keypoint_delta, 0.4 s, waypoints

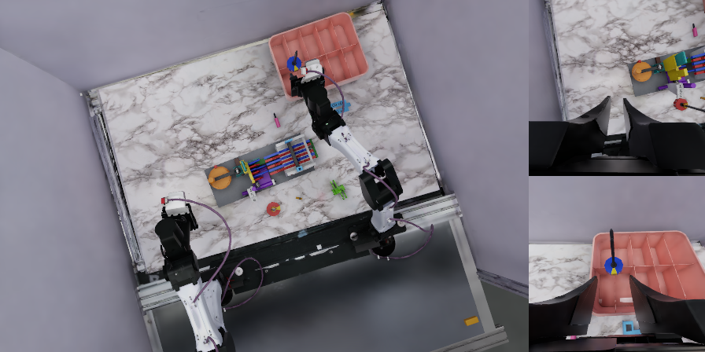R 119 1308 413, -29 28 92, 95 -1 30, 59. L -248 1236 -33, -11 64 76, 99 -1 15, 22. Camera 1462, 0 100 5, 100 0 0

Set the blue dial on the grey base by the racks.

R499498500496495500504495503 L500500500504500501495500499
